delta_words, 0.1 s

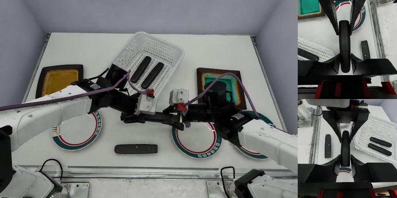R 61 575 238, -91 38 16, 14 -10 99, 33. L -12 597 251, 77 63 -8, -17 8 -98, 36. Camera 707, 1 88 47, 100 -1 0

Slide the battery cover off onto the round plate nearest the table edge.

R right 50 down 14 near 9 tipnear 3 cw 5 tipright 8 close 33 L left 26 down 16 near 1 tipnear 2 ccw 2 tipleft 5 close 36
